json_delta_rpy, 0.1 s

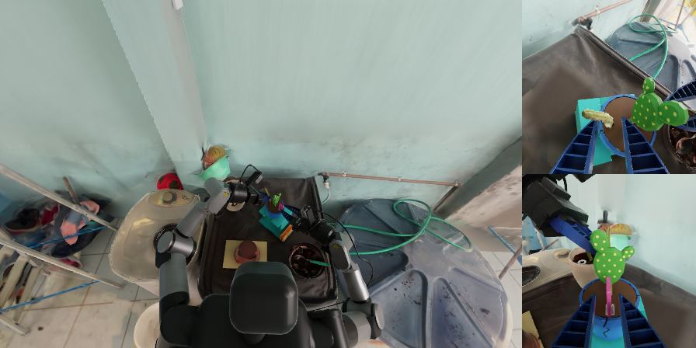R 477 -130 221, 65 75 -12, 76 -65 3, 25. L 539 -44 236, 33 -75 -57, -77 -56 29, 26. Camera -51 -15 1063, 67 0 -75, 2 -100 1

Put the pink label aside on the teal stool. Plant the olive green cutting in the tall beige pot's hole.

{"right": {"position": {"x": 1.2, "y": 1.3, "z": -0.4}, "grip": 0.24}, "left": {"position": {"x": 0.9, "y": -1.4, "z": -0.7}, "grip": 0.24}}
